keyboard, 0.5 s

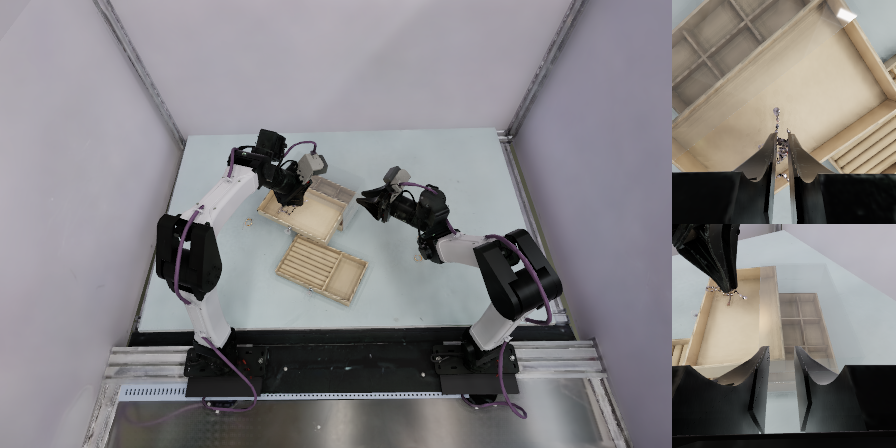R 46 785 549, -84 -1 54, 54 -5 84, 20. L -123 827 571, 54 80 26, 40 3 -92, 8. Camera 972, -3 86 51, 100 3 0

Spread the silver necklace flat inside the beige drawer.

L> d37 f31 s18 k1 e1 j1 x8
